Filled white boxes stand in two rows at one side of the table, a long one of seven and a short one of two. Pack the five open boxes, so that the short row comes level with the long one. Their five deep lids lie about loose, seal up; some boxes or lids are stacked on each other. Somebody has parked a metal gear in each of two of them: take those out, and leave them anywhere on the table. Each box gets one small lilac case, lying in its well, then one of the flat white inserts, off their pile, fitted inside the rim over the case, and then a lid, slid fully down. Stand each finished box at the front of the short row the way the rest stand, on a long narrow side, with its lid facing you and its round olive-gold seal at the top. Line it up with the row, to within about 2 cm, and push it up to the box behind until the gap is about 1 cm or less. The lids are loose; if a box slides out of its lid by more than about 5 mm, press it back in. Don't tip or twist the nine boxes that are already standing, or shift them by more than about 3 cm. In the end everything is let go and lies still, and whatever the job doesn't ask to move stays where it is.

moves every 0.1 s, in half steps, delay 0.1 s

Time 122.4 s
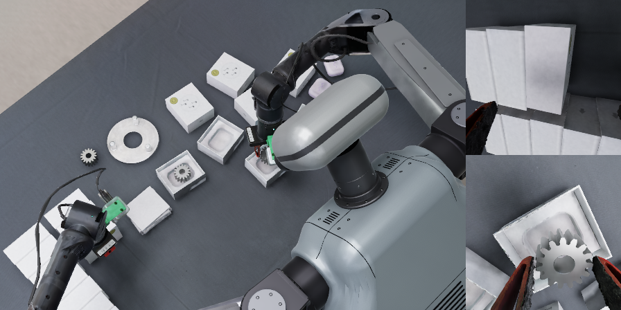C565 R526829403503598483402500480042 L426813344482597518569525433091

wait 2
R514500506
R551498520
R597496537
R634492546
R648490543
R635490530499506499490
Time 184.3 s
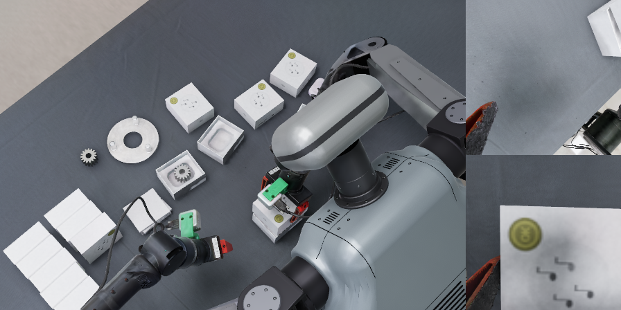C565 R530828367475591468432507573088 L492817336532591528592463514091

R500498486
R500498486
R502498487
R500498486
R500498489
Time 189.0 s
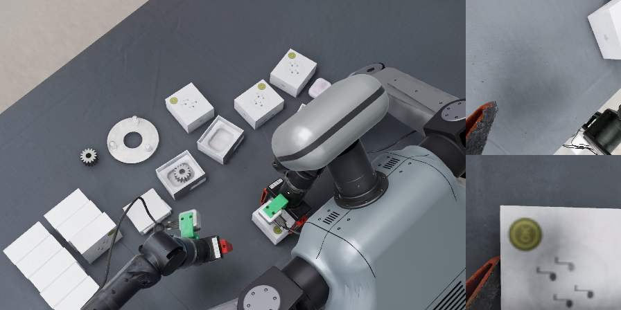C565 R530840365473593477432499574088 L492817336532591528592463514091

R499504496
R499502496
hold
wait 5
R499496504492512494490
R496492507485524487490
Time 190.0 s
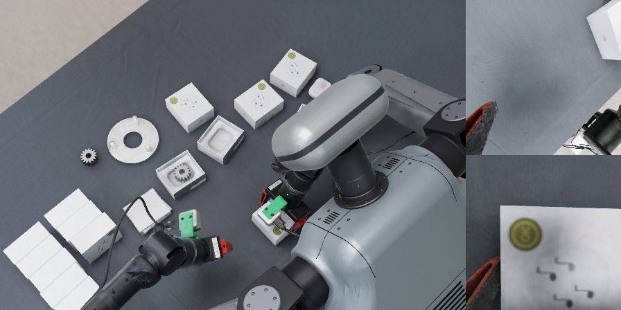C565 R530840364474594476435501576088 L492817336532591528592463514091

R496488513480528486490
R496488518482528487490
R497488525483528488490
R497488525483528488490
R497490528482528490490
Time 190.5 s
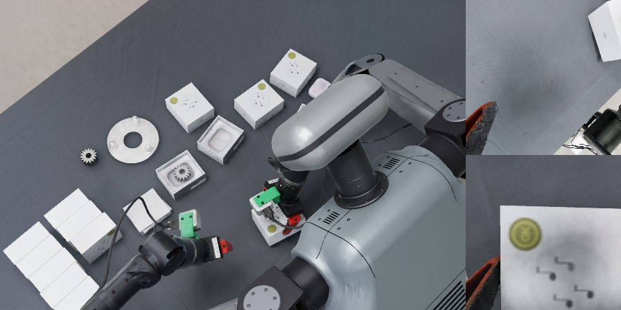C565 R529838364478591464457524587088 L492817336532591528592463514091

R497490528480530491490
R500492531479532493490
R502494531480530494490
R505494531480530494490
R507494530479530495490
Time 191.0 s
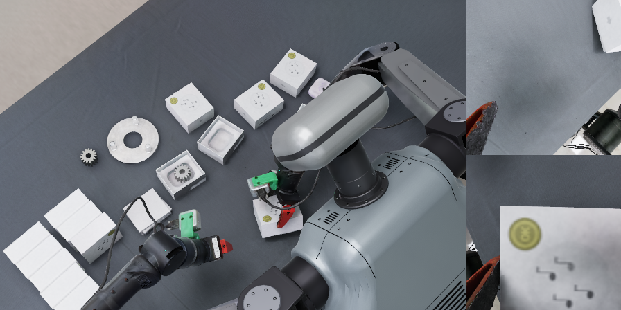C565 R528836367473584452482544588088 L492817336532591528592463514091

R505498523489518497490
R507498521490516498490
R508498517486520497490
R508498517484520498490
R511500517487518498490
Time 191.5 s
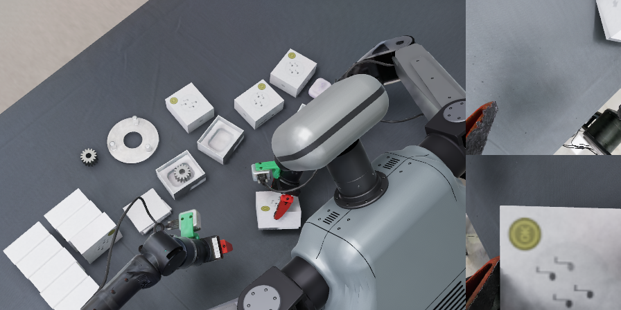C565 R528835371465577447497556583088 L492817336532591528592463514091

R511500514487518498490
R511500514487516501490
R511500511490512501490
R513500510492512500490
R511500509492512500490
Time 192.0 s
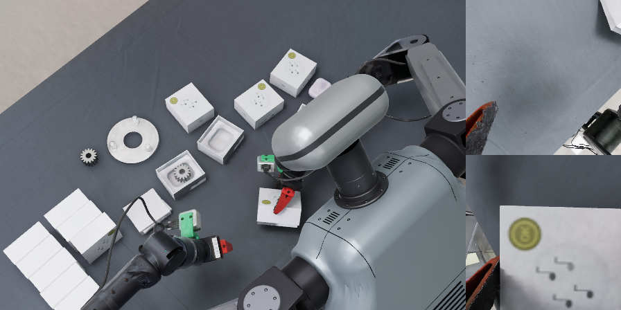C565 R529834373457571444507565576088 L492817336532591528592463514091

R511500509493510501490
R511500509494510500490
R510498507494510500490
R510498507494508500490
R510498507493508501490
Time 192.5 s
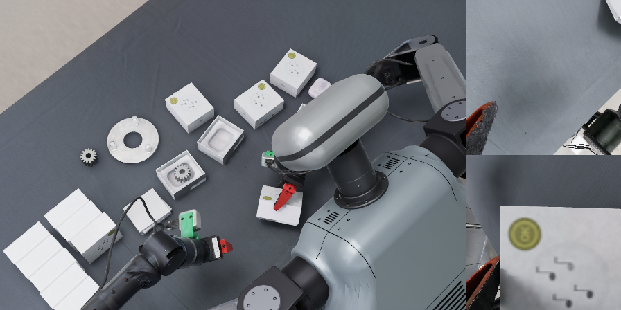C565 R530835374452567443513569571088 L492817336532591528592463514091

R508498506493510501490
R510498504493510501490
R510498504494508503490
R511498506494508503490
R510498504493508501490
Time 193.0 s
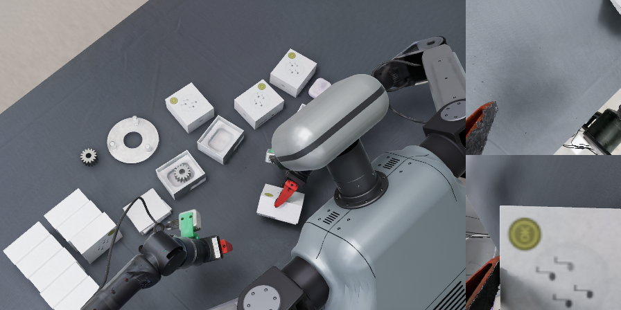C565 R531835375446562443517574565088 L492817336532591528592463514091

R510498504494508500490
R508498503
R507498502
R506498500
R506498500
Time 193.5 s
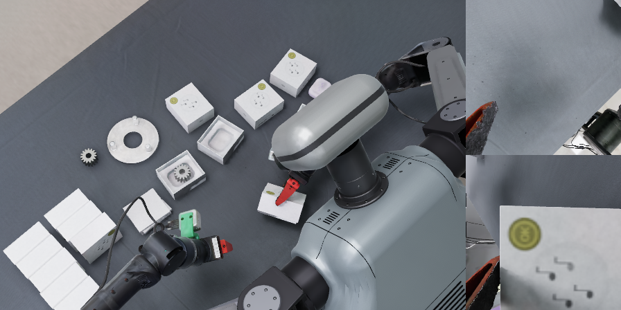C565 R532835376444561444519576562088 L492817336532591528592463514091

R506498500
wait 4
L501502501
L503504503500496500500
L507508507499492501500
L510514510497490500500
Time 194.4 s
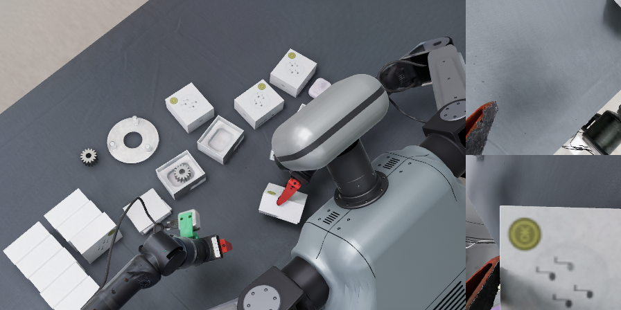C565 R532834376444561444519576563088 L492817337531591529591463519091

L518516513497490500500
L521520516497486500500
L527520522497484500500
L531518526499482499500
L536516532500480497500
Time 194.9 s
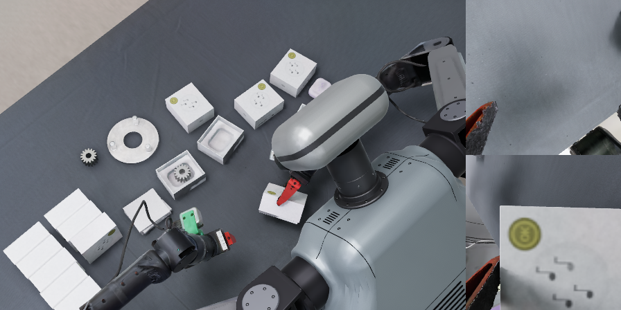C565 R532834376444561444519576563088 L496822341526592531587464534091

L541516533501478496500
L543514536503476494500
L546512539506474492500
L549508542507472490500
L553502540507470487500
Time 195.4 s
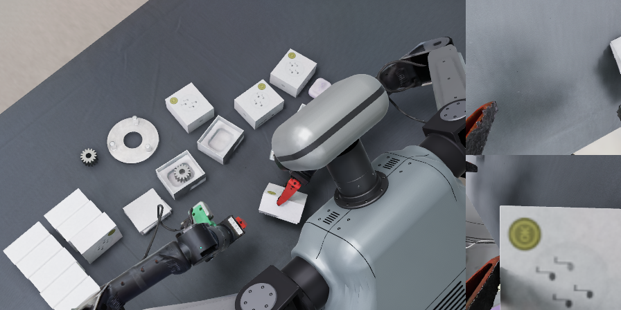C565 R532834376444561444519576563088 L504825350521589539572458556091

L556496540510472485500
L556494540512472483500
L553492537510470482500
L552488536510472482500
L549486533510476482500
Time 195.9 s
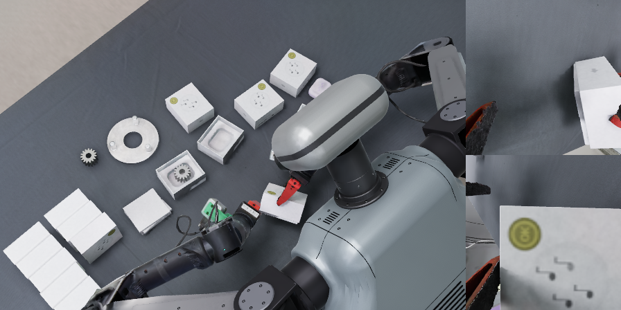C565 R532834376444561444519576563088 L515824360520583552546445570091

L545486529507478482500
L538486525506480483500
L531486520507484485500
L525490512506490489500
L517494506503494494500
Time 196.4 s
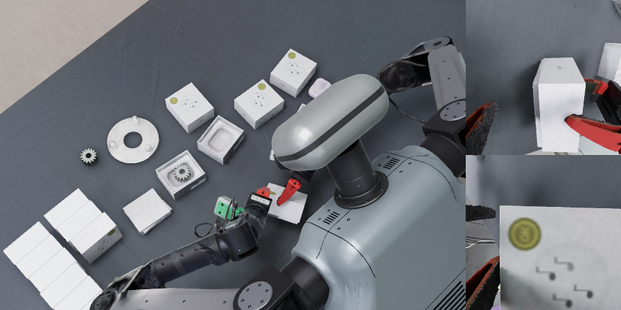C565 R532834376444561444519576563088 L522821365521577560526436573091

L510496504
L507496502
hold
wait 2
L508520517
L519560548
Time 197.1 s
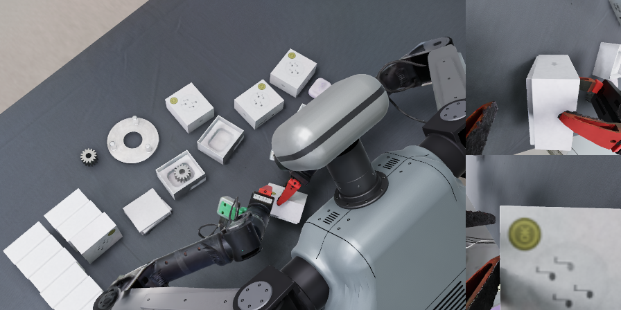C565 R532834376444561444519576563088 L523821367521576561524435572091

L522574557
L517542534
L506510511
hold
hold
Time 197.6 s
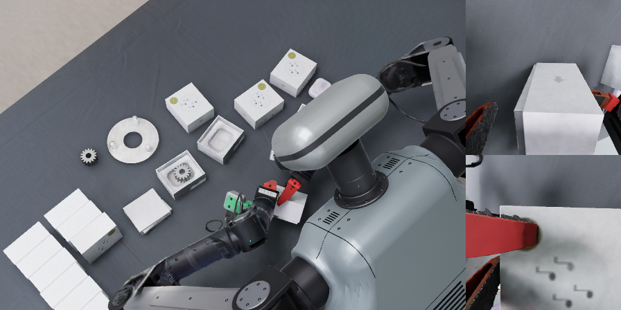C565 R532834376444561444519576563088 L526831373521577561524436573091

hold
L500500503501500499460
L499502501500498500460
L499502501500498500460
L499502501500500500460
L499500501500500500460
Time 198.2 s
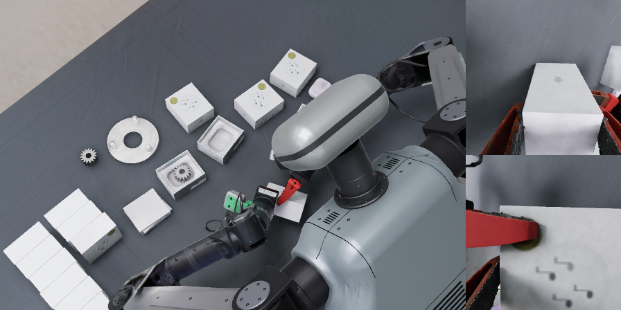C565 R533835376444561444519575563088 L526831374521576561524435573046

L500500500500500500460
L501500499500500500460
L501500499500500500460
hold
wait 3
R500500500500500500514
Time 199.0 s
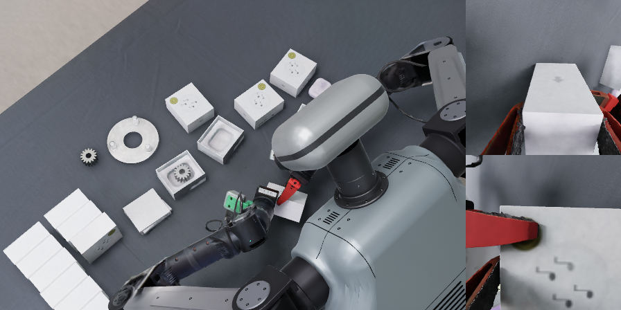C565 R533835376444561444519575563088 L526831374521576561524435573046

R500500500500500500506
R500500500500500500505
hold
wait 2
R506492509
R511486514
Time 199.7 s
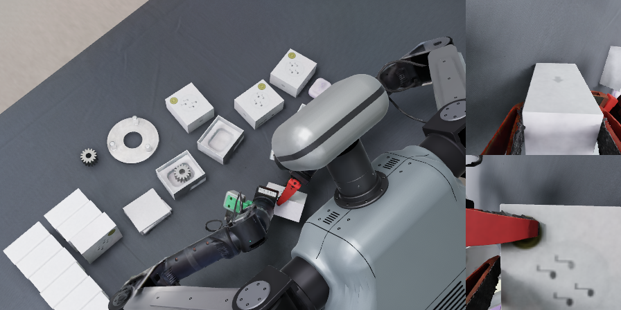C565 R533834376444561443519576562091 L526831374521576561524435573046

R514486517
R514484520
R515482521
R512484521
R511486520 L497492491
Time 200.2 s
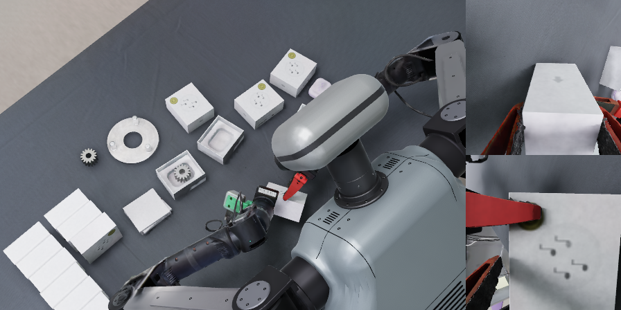C565 R537831379445561443520576562091 L526831374521576561524435573046

R508486517 L493484484
R510486516 L493476479
R510486519 L492474480
R511488517 L495476477
R507490516 L497482483
